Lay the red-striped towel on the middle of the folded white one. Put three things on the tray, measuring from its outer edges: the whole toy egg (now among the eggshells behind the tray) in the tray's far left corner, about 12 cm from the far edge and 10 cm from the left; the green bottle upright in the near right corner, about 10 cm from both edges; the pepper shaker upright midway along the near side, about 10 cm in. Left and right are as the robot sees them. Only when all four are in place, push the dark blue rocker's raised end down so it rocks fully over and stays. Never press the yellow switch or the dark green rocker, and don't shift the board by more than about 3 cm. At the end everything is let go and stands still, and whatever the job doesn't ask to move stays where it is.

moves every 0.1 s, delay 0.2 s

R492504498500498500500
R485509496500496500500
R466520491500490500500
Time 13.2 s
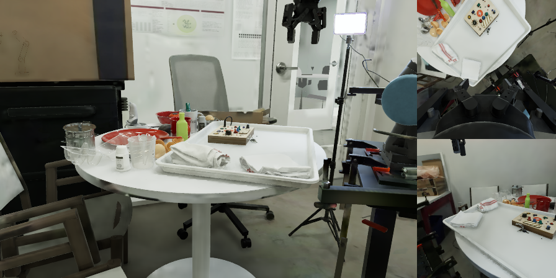C515 R568491485500600500590500544085

R450530486500486500500
R434540481500481500500
R423547477500478500500
R416551475500476500500
R412554474500475500500
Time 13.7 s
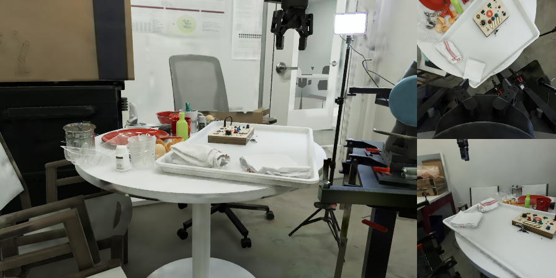C515 R554498482500600500583500556085

R410555473500475500500
R409556472500474500500
R409556472500474500500
R409556472500474500500
R411559473500475500500
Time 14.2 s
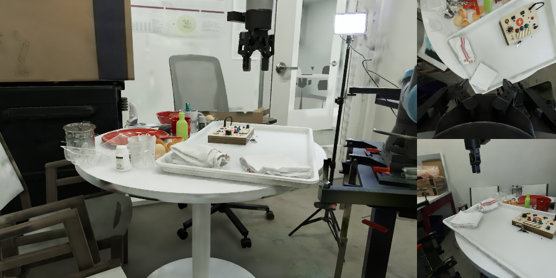C515 R527514476500600500566500575085

R413562474500475500500
R423566477500477500500
R433569479499479499500
R450567484499485499500
R465563488499490499500
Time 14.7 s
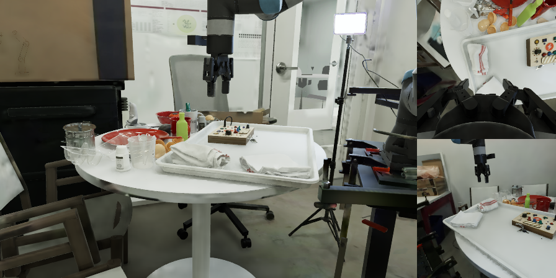C515 R501532469499600501544500590085

R479552492500494500500
R488542495
R494528497
R498518498
R501511498
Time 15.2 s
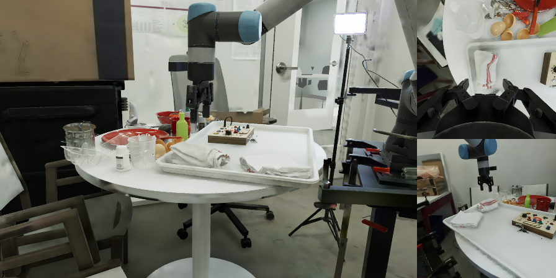C515 R492547467499600500537500593085

R502507498
R502505499
R502503499
hold
hold
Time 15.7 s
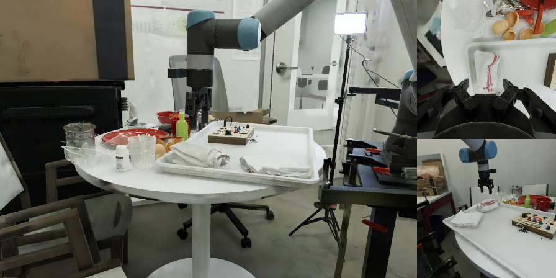C515 R492550467499600500536500593085

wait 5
R500498500
R499498500
R499498501
hold
hold
hold
R500507500
R500516500
R500531500500499500500
R501546500
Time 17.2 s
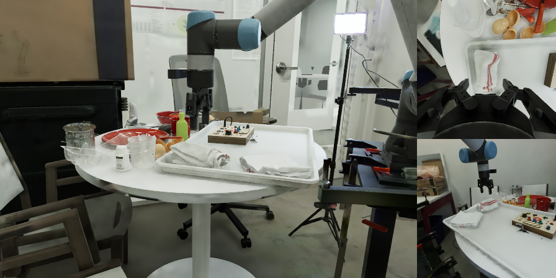C515 R492551467499600500536500593085

R502555500
R502559499
R503554499
R503548499
R503539499
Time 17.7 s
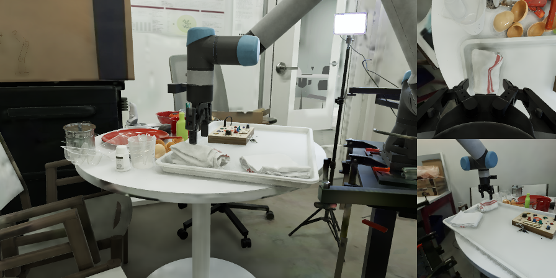C515 R492564467499600500535500594085

R503532499
R503523499
R503516499
R503511499
R503508499
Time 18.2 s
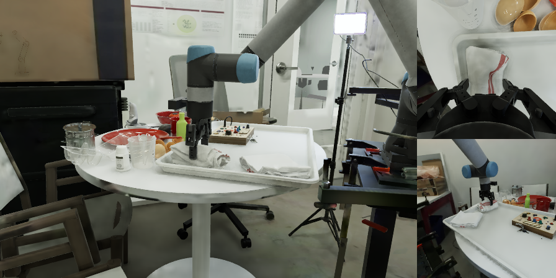C515 R492572467499600500535500594085

R503506499499499499460
R502504500499499499460
R501502500500499499460
hold
R500499500500500500460
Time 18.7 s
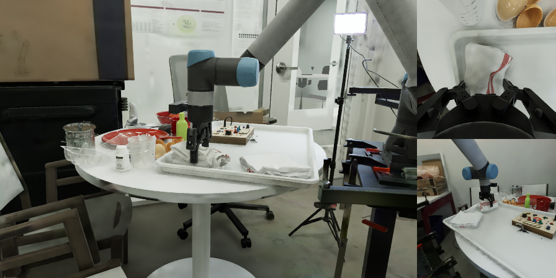C515 R493574466500600500535500594074

R500499500500500500460
R499498500500500500460
R499498500500500500460
R499498500500500500460
R499498500
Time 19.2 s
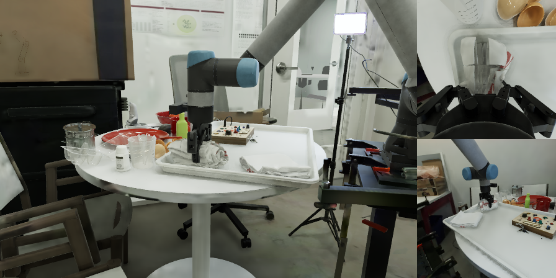C515 R493575466500600500534500594057

R499498500
R499498500
R499498500
hold
hold
hold
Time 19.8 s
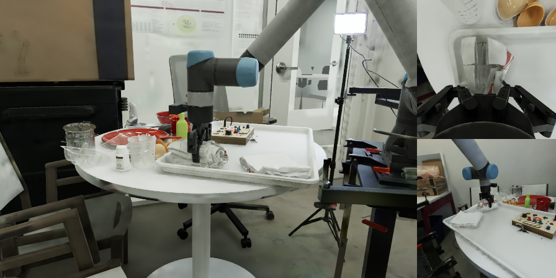C515 R493575466501600500534500594057

hold
hold
R500490500
R500479500
R500454500
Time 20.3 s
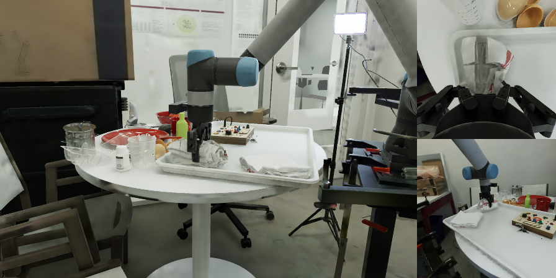C515 R493574466500600500534500594057

R501432500
R516423498500508500490
R532421495500516500460
R558441491500531500460
R581461488500544500460
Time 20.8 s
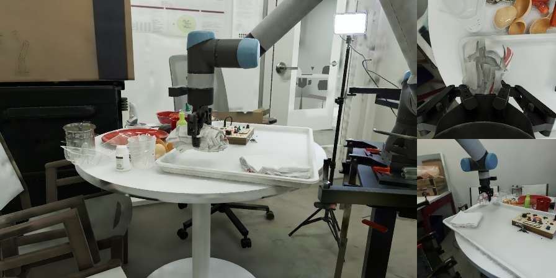C515 R494557466500600500537500593054

R598481485500553500460
R609493484500559500490
R612504483500561500490
R613510483500561500490
R592527486500550500490
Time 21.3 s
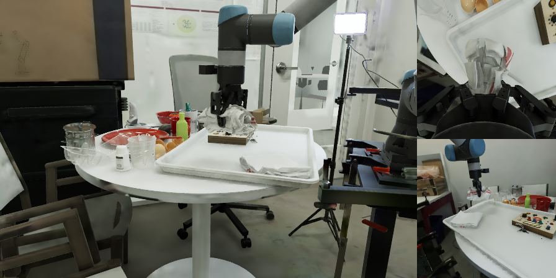C515 R520547461500600500577500564054

R572541489500538500490
R547549493500524500490
R528551497500514500490
R516544499500507499490
R509538500500504499490
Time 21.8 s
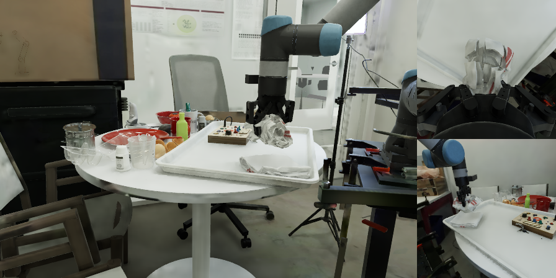C515 R542557457499600500597501526054

R506526500
R504518500
R503511500
R503507500
R503505500
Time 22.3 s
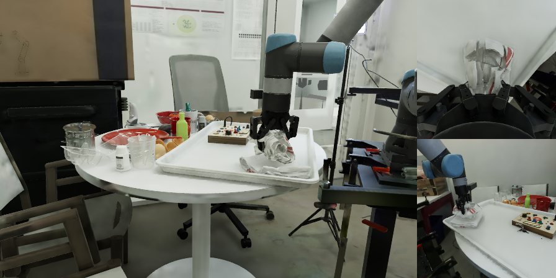C515 R544565457499600500597501523054

R503504500
R503503500
R502502501
hold
hold
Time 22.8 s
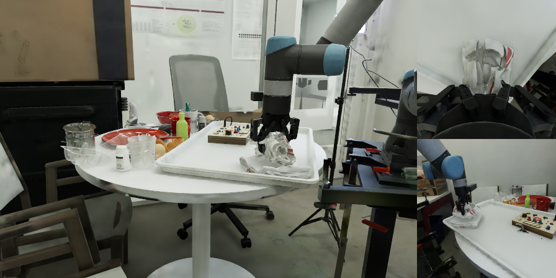C515 R544566457500600500597500523054

hold
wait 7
R499499499500500500531
R499499500500500500531
R499499500500500501531
R499499500500500501531
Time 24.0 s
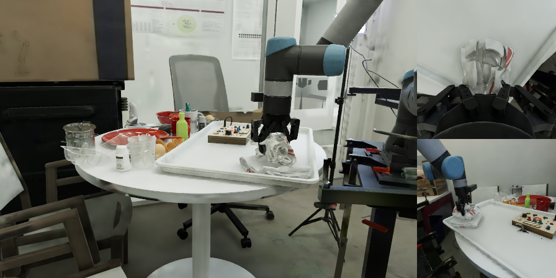C515 R545566457500600500597500523054

R499500500500500501528
R500500499500500500513
hold
hold
hold
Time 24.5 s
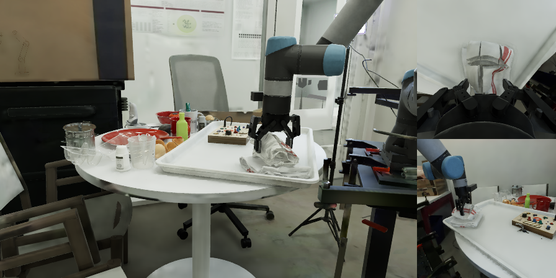C515 R544566457500600500597500523085

hold
hold
R501491500
R500481500
R500458501
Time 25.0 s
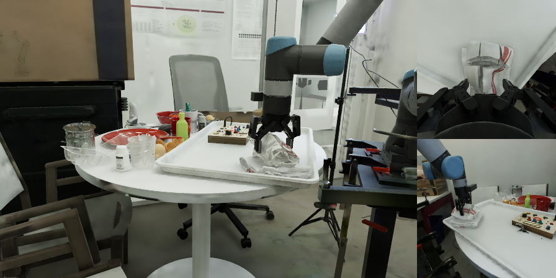C515 R545566457500600500597500522085

R499437501
R485424508499502500500
R472417514498504500500
R448434525496508500494
R429453534495512499494
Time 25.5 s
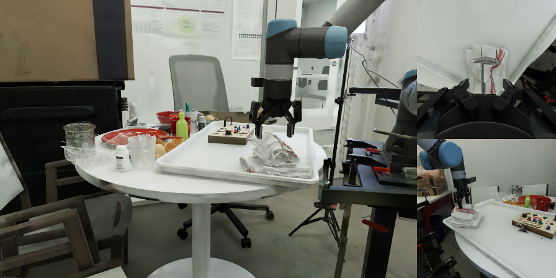C515 R543551457501600500598499522085

R415473541494515499490
R406488545493517498490
R401497548493517498491
R399501549493518498493
R398503549493518498492
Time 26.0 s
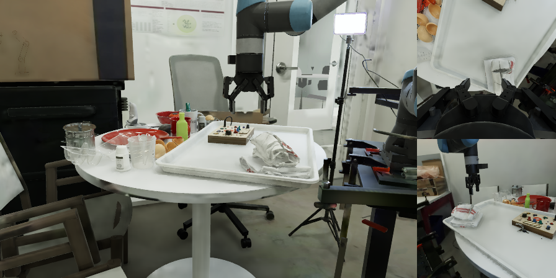C515 R521539468501600494600499509076

R397505550493518498493
R397505550492518498492
R397506550492517498493
R398507549492518498491
R398508549492518498492
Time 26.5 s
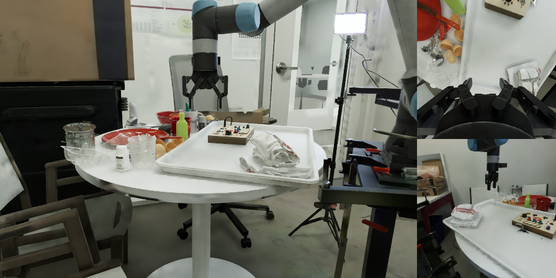C515 R490540484502599486599497490068

R409523540493516498493
R420538532494514498494
R443549519496510499500
R462555508497506499500
R479549502499504500500
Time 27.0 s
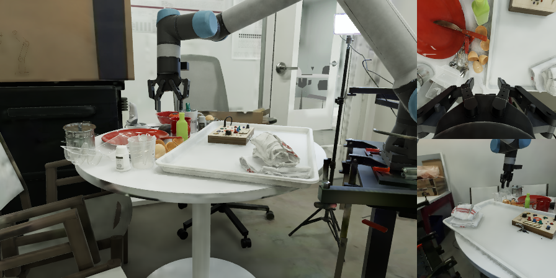C515 R463546496500598479596494474059

R489541498
R494528498
R497518498
R499511499
R499507499
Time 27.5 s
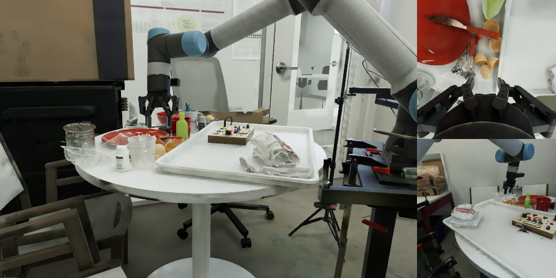C515 R458557497500598478596494471059

R500505499
R500505500
R500504500
R500503500
hold
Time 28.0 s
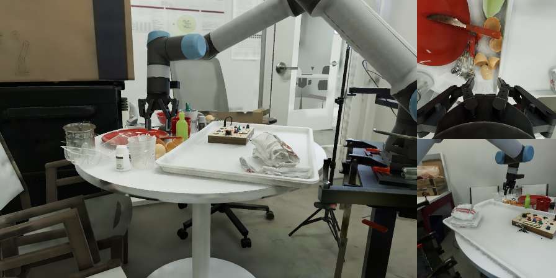C515 R458559496500598478596494471059

hold
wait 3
R501507497503501499500
R502515495506503499500
R502527492507504499500
R502537491506504499500
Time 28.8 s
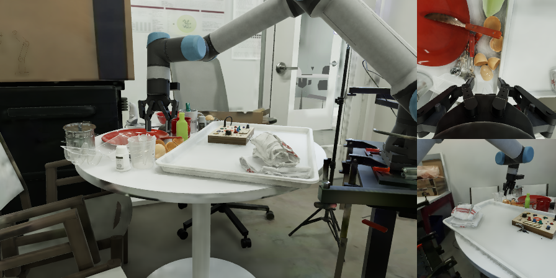C515 R458560496500598479595494471059

R502539491505503499500
R501539492503501500500
R501533494
R501528495
R500519497
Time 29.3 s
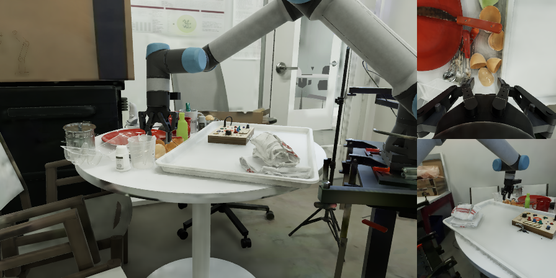C515 R458571494500599484594495467059

R500512498
R500507499
R500503500
hold
hold
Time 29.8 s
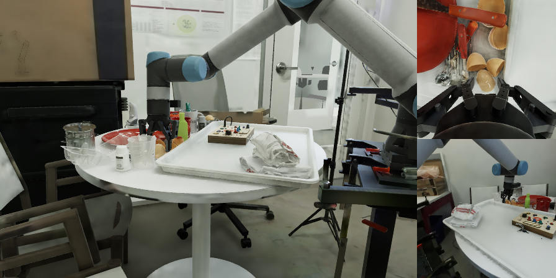C515 R458575493500599484595495468059

R500500500500500499460
R500500500500500499460
R500500500500500500460
hold
R499499500500500500460
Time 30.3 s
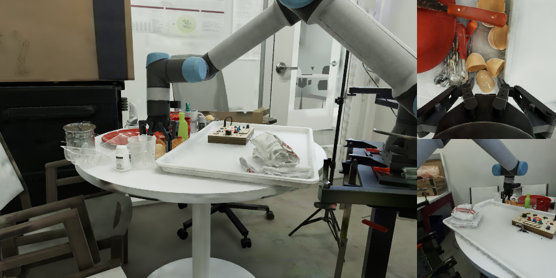C515 R458576493501599484594494468047

R500499500500500500460
R500499500500500500460
R500490501500500500460
R500482503
R499466505
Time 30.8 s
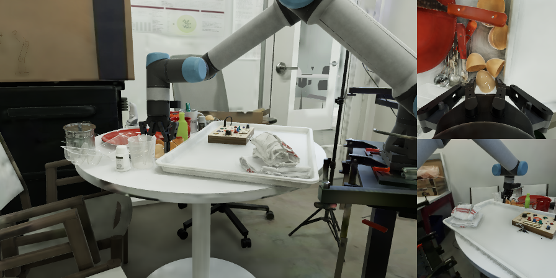C515 R458576493501599484594494468046

R499451508
R511438503500496501490
R523430497500493501490
R545444480500486501490
R564462466500480501490
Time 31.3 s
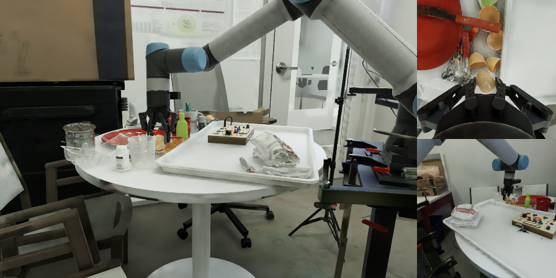C515 R460564493501599484595494469046

R579481454500476500490
R587493446500473500490
R584510446500473500490
R579523449500474501490
R558536462500481501490
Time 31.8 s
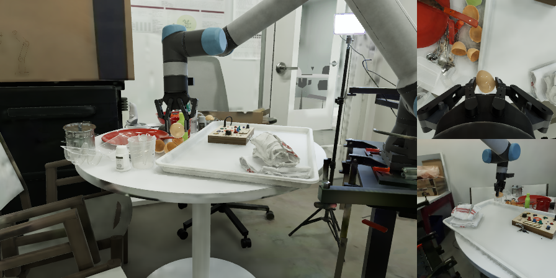C515 R480556481505599484599494491046

R539545475500488501490
R523543486501493501490
R512538493501497500490
R506531497
R503525498
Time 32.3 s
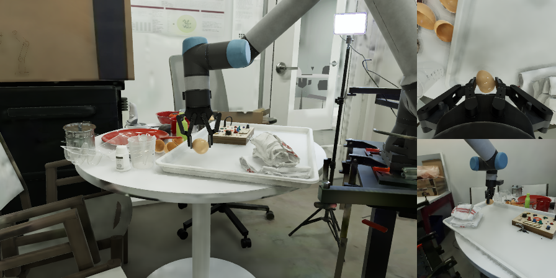C515 R494568471506599485600495507046

R502517499
R501511499
R501507500
R501504500
R501503500
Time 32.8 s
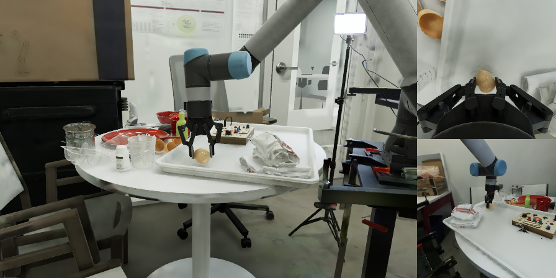C515 R494573471507599486600494507046

R501502500
R501501500
R501501500
hold
hold
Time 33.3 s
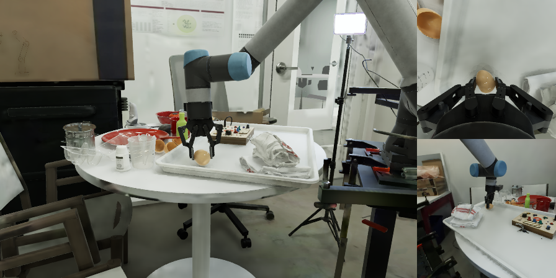C515 R494574471507599486600494507046

R500500500500500500517
R500499500500500500517
R500499500500500500517
R500499500500500501517
R500499500500500500517
hold
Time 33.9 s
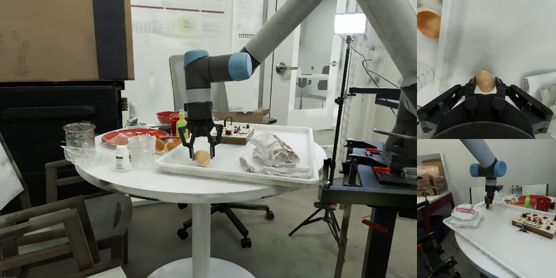C515 R494574471507599486600494507061

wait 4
R499489500
R499479500
R497456505
R496436510
R491422526502501502500
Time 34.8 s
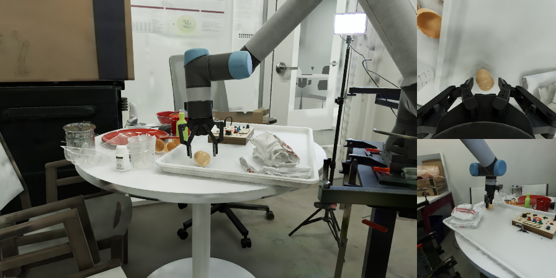C515 R494571471507599486600494507063

R487414542504502502500
R481419561505502503500
R476426575506503503500
R472442588506503503500
R469456598506503503500
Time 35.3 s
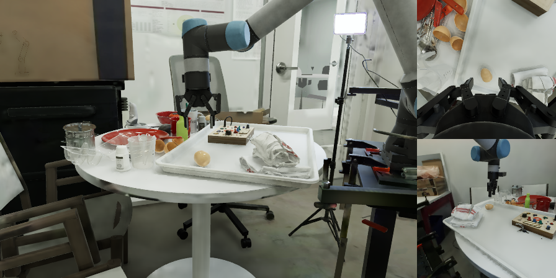C515 R491548482505599489600495506063

R467471604506503503500
R467483608506503503500
R468491606506503502500
R469496602506503502500
R474508586505502502500
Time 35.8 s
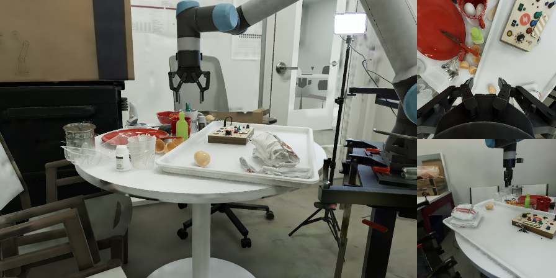C515 R482537512501600495600499503063

R478518571504502501500
R485524549
R491527532
R495522518
R498516510
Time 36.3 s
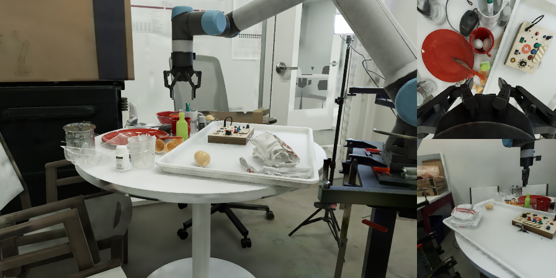C515 R475539534500600500600500500063

R499511506
R499507503
R499505502
R500503501
hold
